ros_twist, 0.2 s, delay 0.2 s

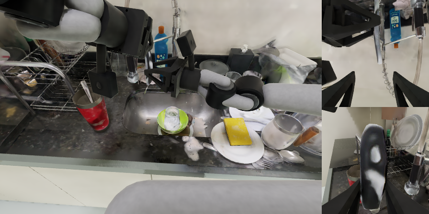R 432 89 290, 39 92 0, 92 -39 -1, 32. L 390 108 384, 75 -33 -57, 40 91 1, 50. Base. Camera 62 60 529, 69 1 -72, 0 -100 -1

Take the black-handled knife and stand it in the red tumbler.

right_twist: {linear: {x: 0.002, y: 0.002, z: 0.003}, angular: {x: 0.01, y: -0.01, z: -0.01}}
right_gripper: {position: 0.000}
left_twist: {linear: {x: 0.000, y: 0.000, z: 0.000}, angular: {x: 0.00, y: 0.00, z: 0.00}}
left_gripper: {position: 0.050}
cmd_vel: {linear: {x: 0.000, y: 0.000}, angular: {z: 0.00}}
